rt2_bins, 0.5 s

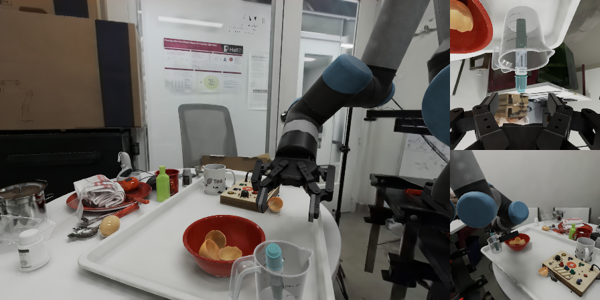R 314 160 158, 0 86 -51, -100 1 2, 66. Camera 275 488 307, 39 -90 -18, -92 -40 1

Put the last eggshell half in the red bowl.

0 128 128 137 128 128 127 1
